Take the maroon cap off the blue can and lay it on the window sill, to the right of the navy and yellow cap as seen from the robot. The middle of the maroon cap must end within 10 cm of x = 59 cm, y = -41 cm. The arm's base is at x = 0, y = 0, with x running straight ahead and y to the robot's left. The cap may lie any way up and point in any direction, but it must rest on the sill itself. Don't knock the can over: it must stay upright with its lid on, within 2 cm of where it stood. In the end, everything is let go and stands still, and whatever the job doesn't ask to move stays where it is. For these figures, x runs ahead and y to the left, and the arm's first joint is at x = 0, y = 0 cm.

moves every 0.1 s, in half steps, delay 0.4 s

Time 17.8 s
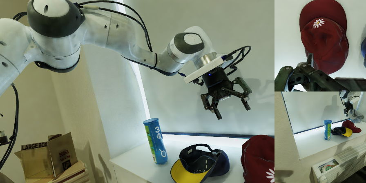C499 R577542376506596471433525570088e463455351

hold
hold
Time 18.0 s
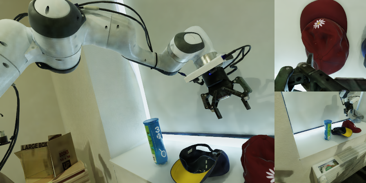C499 R577541376505595470433526570088e464455351

hold
hold
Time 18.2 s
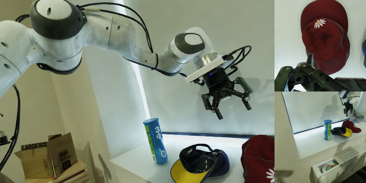C499 R578542376506595469433526570088e464456352

hold
R496498501
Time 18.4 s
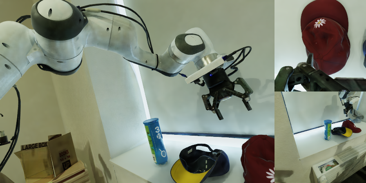C499 R578542376506595469433527570088e464457352

R496498501
hold
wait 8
